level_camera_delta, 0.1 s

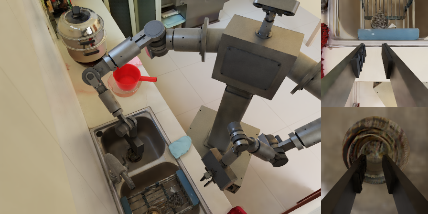R -169 1398 670, -4 98 -17, -59 11 80, 24. L 212 1127 387, -38 91 -18, -44 -1 90, 24. Base. Camera 1228, 0 80 59, 100 0 0

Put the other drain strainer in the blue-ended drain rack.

R499503499500500500476 L500500500500500500499
